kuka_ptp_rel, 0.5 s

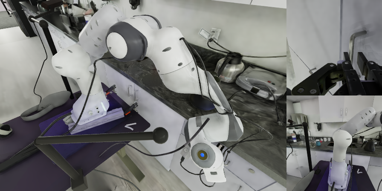R joints -69 51 -4 -96 75 142 -45, 284 -634 -123, 61 -9 -79, 79 0 61, 19. Camera -181 -624 549, 50 56 -67, 74 -67 0

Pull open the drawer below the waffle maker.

PTP_REL {A1 1.39, A2 -1.37, A3 -3.38, A4 -1.96, A5 -3.40, A6 0.49, A7 2.17}
GRIP(0.5)
